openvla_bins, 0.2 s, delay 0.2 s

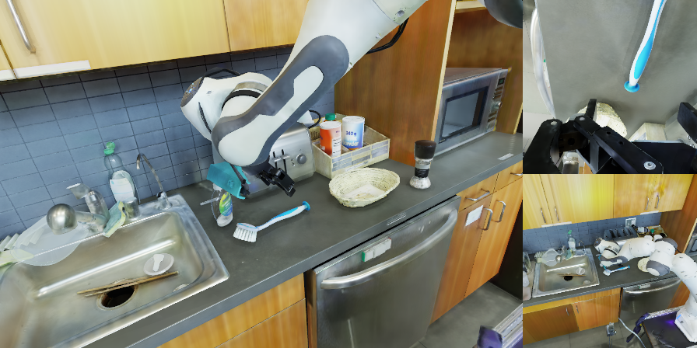R 52 37 738, 54 55 64, -60 -27 75, 86. Camera 479, -11 -90 -42

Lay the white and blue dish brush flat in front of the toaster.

done
